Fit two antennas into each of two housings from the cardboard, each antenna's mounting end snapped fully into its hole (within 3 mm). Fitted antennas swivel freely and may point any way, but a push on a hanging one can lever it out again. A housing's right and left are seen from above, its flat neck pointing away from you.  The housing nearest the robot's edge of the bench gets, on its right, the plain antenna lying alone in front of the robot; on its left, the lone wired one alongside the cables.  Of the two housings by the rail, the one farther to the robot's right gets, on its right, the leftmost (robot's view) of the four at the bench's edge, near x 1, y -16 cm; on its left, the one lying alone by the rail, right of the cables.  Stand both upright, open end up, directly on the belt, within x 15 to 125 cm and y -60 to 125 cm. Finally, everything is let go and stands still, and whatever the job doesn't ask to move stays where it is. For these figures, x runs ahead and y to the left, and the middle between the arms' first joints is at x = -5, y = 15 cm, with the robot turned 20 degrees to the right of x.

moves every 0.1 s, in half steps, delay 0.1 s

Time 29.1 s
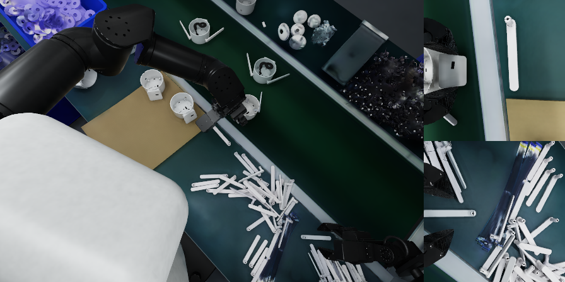C574 R593714224466594502505500600050e574602181 L529721336519597514440500580051e452606328

hold
hold
L501500502500500500519
L501500502500500500519
L500498500500500500519
L498496501500500500510
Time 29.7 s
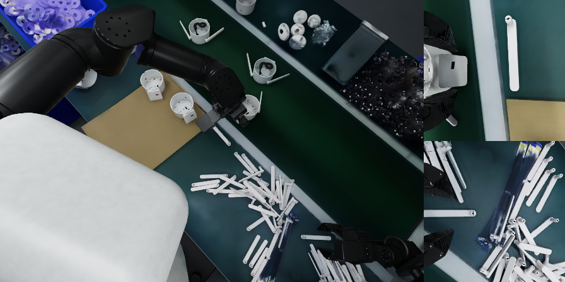C574 R592714224466594502505500600050e574602181 L529721336519597514440500580065e451606328

L496480498500500500513
L493464498500500500510
L492440497500496497511
L486424493500492497507
L469422492500472497506
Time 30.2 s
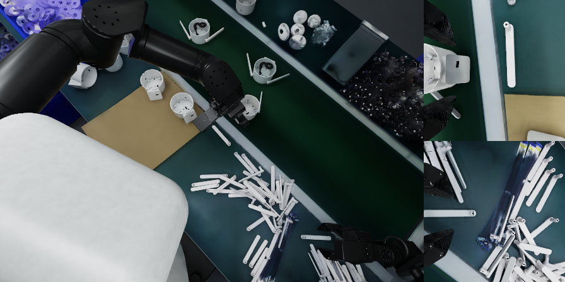C574 R592714224466594502505500600050e574602181 L526712335518597515438499578082e444603332

L457426493500454497500
L433446490499432498500e407530515
L419462489497416500500e411550501
L409480481495408497505
L410484482497404497505
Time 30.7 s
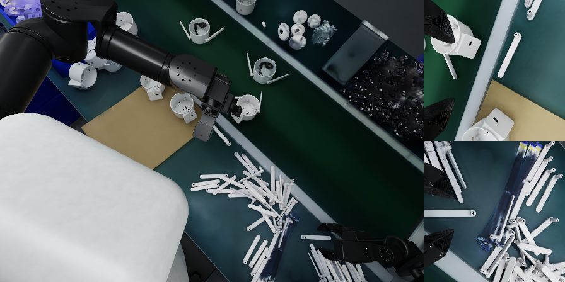C574 R592714224466594502505500600050e574602181 L511699336508597525405499533085e428606336

L408496482497404500506
L410502482496406498500
L422514486497420500500
L436526487497432500500
L458534489500454500500
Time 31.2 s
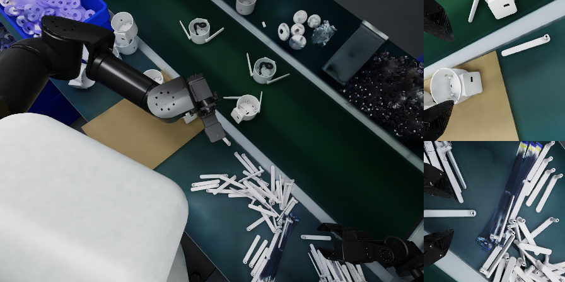C574 R592714224466594502505500600050e574602181 L488700333488597521414500448091e421617332

L472538495500472500500
L486530496498488501500
L494522500
L503508500e508496503
Le507492505
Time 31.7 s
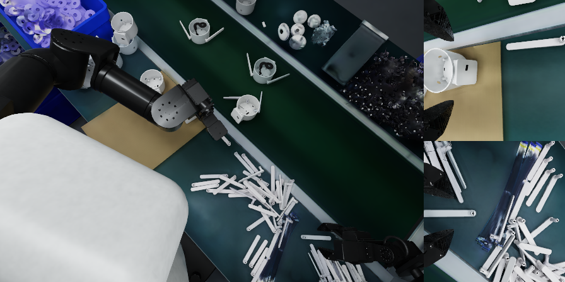C574 R592714224466594502505500600050e574602181 L484707332484597519422499438091e421621329

L503498503
hold
hold
hold
R497508500500500500474 L497508500500506500500
R494516500500502500474 L494518502500512500500
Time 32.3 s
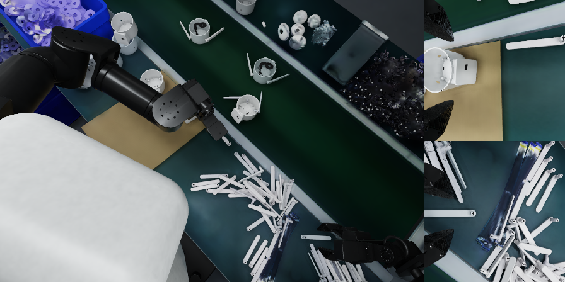C574 R593714224466594502505500600047e574602181 L484706333485597520421500439091e421621329

R492526497498500501480 L486536505500510500489
R495530494498500501493 L484548509500504500489
R497530497 L485548510500500503480
R499528496 L488542511500500503485
R497522497 L494530505500500500485
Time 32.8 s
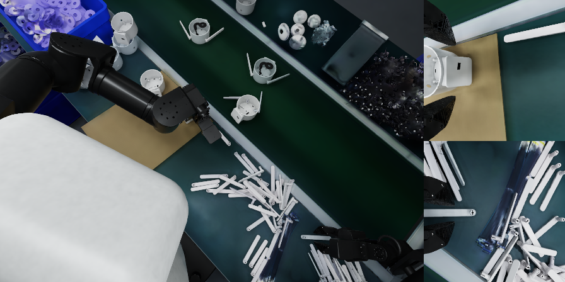C574 R592721224466594503506499600025e573605185 L483716335486597521417500444073e419623327

R499516496 L493522504498498501490
R499510496499500498475 L496512501498498501463
R497506497499500498475 L498506501500500500466
R497504497498500501483 L497502500500500500474
R500502497498500501488 L498502501500500500483
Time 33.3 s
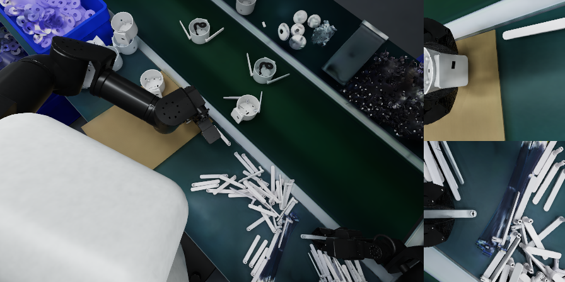C574 R592723224466594502506500600012e572607187 L482719335486597520417500444051e419624326

R499502498500500500488 L498502501500500500482
R497502497500500500488 L498502501500500500482
hold
hold
hold
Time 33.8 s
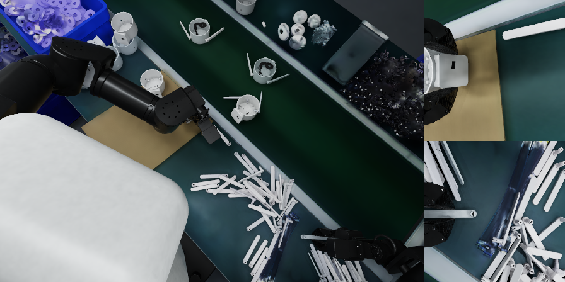C574 R592723224466594502506500600013e572607186 L482719335486597520417500444051e418624327

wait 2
R500490500 L499490498
R500478500 L502478496
R500452506 L505450490499500498490
R498436507 L514428488499500496490
R477426520503506500490 L519406473487498482490
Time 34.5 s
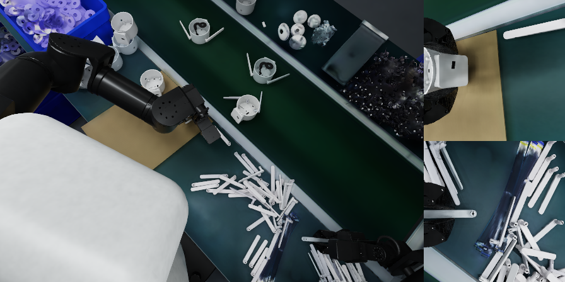C574 R591717223466594501506502600013e573603181 L482713333486597519418500443051e416622328

R457424527503510500490 L522396455475496471490
R418434540504514502490 L523388438461490455490
R395446547503520500490 L526392417449488444490
R369456550504522502490 L522392412442480442490
R363462556504524502490 L522394412437474443490
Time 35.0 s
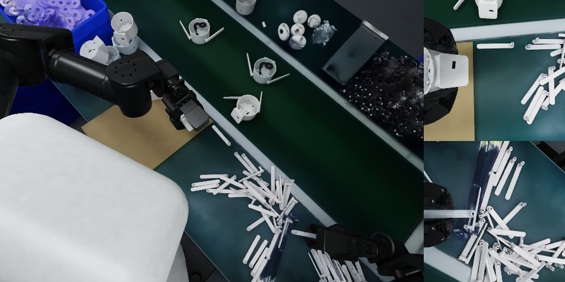C574 R575703230467594506522501598013e572591164 L487689316519597486423506437051e396617328

R359468554504526502490 L523404411429468455490
R356472554503526503490e492512488 L521414408422464465490e425536422
R356476551501526502490e498528507 L523438419419464480490e465564417
R353478554503526503490 L521464418411468492490
R352482555503524503490 L525482422411474501490
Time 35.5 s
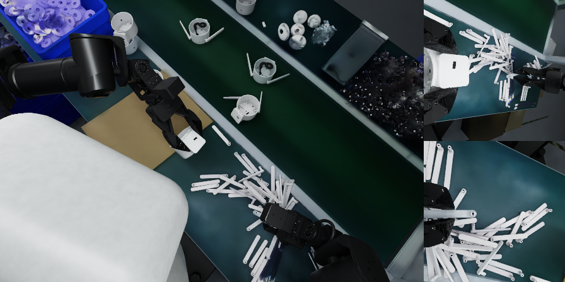C574 R543697243471595515547500588013e570593161 L493669291555560442443477422051e378624312

R359486554503522503490 L527494424412478508490
R369486553503516503490 L533502431428486509490
R386488552503514503490 L537504436443492507490
R410490552503508503490e468596576 L535502451466496503490
R429492546503504503490e463582564 L531498465483498502490e533530471
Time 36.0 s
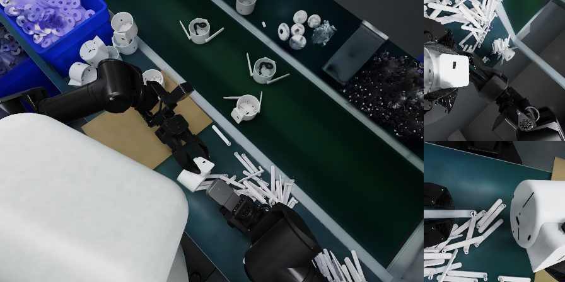C574 R512695255474594521563500578012e570610179 L500668274563521425456430444051e385639297

R452496536 L520496483e521516484
R467498526 L510494494
R489498515 L503496500
R495498507 L502496499
L502496499
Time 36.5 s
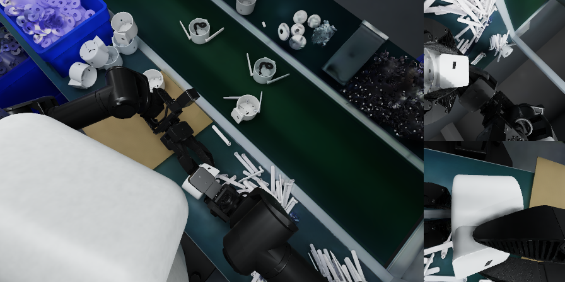C574 R503695261473594522564500577013e564621188 L503669271563518425457427447051e388642293

L502496499
L502496499
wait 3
R498494501
R494488500
R494488500
R496488501
R498490501
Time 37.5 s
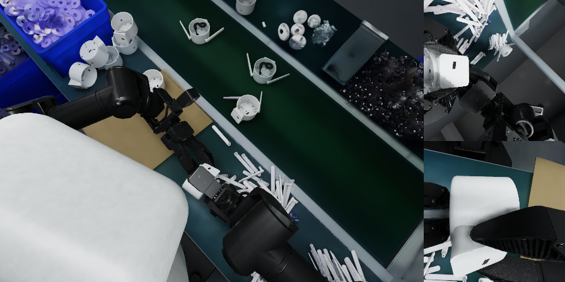C574 R503693261474594522564500577013e564622189 L504668271563517424457427447051e388642294

R497490500e509488511
R497492500e511486512
R505492503
R504494502
R501492502
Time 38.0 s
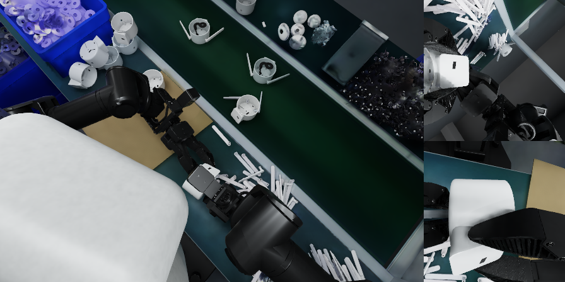C574 R502691261473594522564501577013e565620190 L504668271563517424457427447051e388642294

R501492502
R500494503e505492506
Re505492506
hold
hold
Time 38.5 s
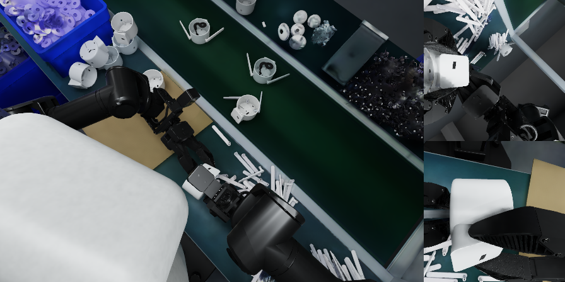C574 R503690261473594522564500577013e566619191 L504668271563517424457427447051e388642294

hold
R499512498
R499524498
R500524494
R502520493
R502506496e510486505
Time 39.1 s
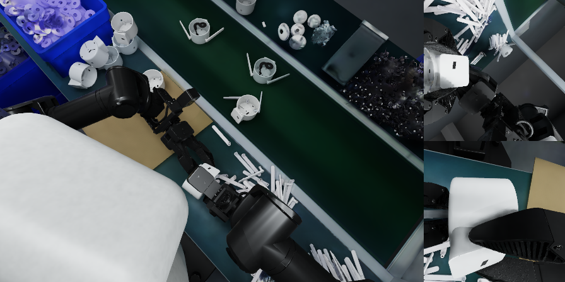C574 R502694261473594522564500577013e566619190 L504668271563517424457427447051e388642294

R502496496e511484509
R506494500
R503498500
R502500499
hold
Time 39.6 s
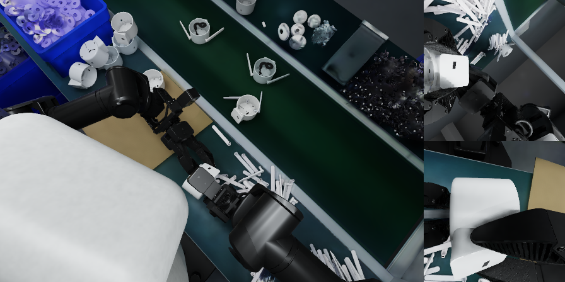C574 R503693261473594522564500577013e567617191 L504668271563517424457427447051e388642294

R500498500
R500496500
R501494502
R500494503
R498492501e511484509
R498492501e512480511
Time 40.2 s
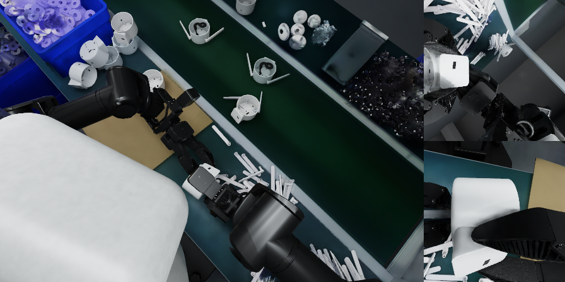C574 R503693261473594522564500577013e567616191 L504668271563517424457427447051e388642294

R505492503
R504494502
R500492500
R501490502
R498494501e508484506
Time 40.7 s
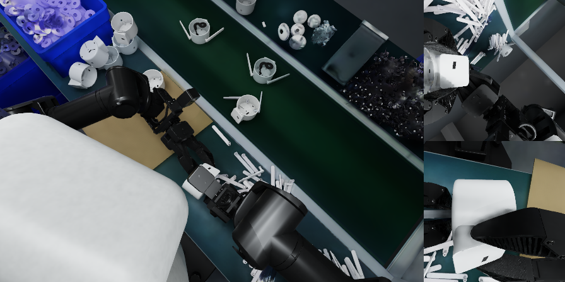C574 R503691261473594522564500577013e569614193 L504668271563517424457427447051e388642294

Re508484506
R504500502
hold
hold
hold
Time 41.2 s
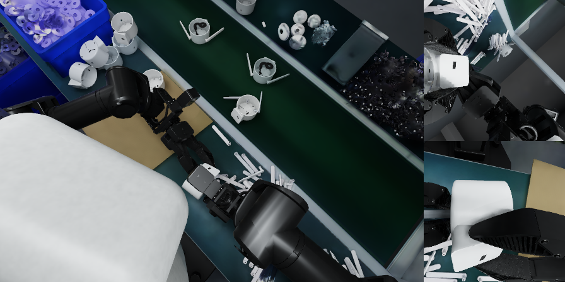C574 R503690261473594522564500577013e570612194 L504668271563517424457427447051e388642294

R500494500
R500486500
R500480503
R500480503e511478509
R498486504e509480508
